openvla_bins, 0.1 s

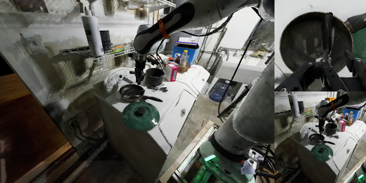R 7 -69 690, -10 83 55, 35 55 -76, 35. Camera 478, 2 -81 -58

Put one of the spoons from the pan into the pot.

128 128 128 128 128 128 102
